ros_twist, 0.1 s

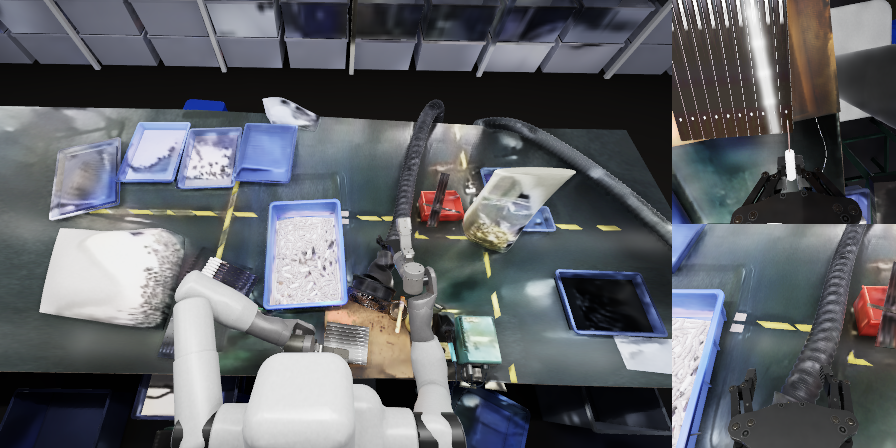R 572 -229 220, 81 11 -58, 14 -99 0, 72. L 185 38 42, -2 -12 -99, -99 12 1, 10. Camera 79 -34 1234, 47 0 -88, 2 -100 0

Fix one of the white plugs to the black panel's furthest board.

right_twist: {linear: {x: 0.000, y: 0.000, z: 0.000}, angular: {x: 0.00, y: 0.00, z: 0.00}}
right_gripper: {position: 0.072}
left_twist: {linear: {x: 0.004, y: -0.007, z: -0.020}, angular: {x: 0.07, y: -0.08, z: -0.01}}
left_gripper: {position: 0.000}
